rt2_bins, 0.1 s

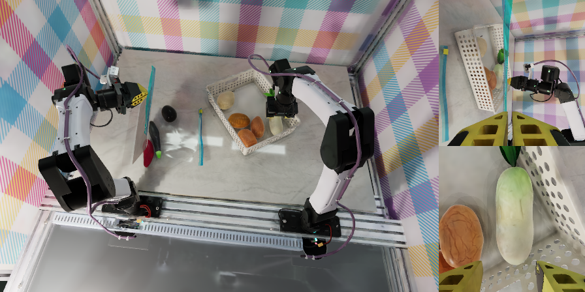R 363 -178 108, 18 -5 -98, 6 -100 6, 43. L 294 274 258, 55 -78 -28, 6 -31 95, 3. Camera -185 3 860, 47 3 -88, 10 -100 2

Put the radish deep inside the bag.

0 128 126 122 129 129 128 115 128 128 128 128 128 128 255
